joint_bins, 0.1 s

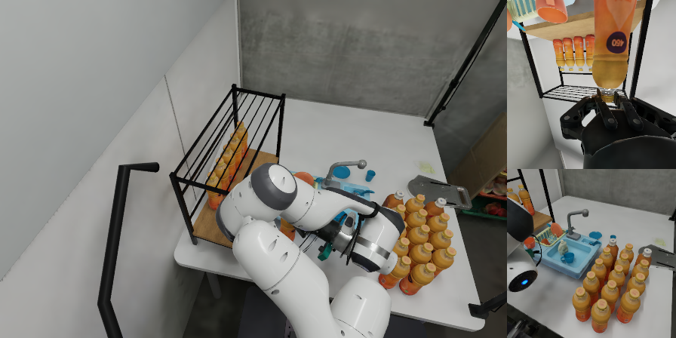R joints 61 63 -69 -161 133 38 -150, 403 117 318, 45 89 0, -89 45 4, 32. Camera -149 173 1152, 65 9 -76, 13 -99 0

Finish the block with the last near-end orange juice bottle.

126 132 127 126 130 124 129 1
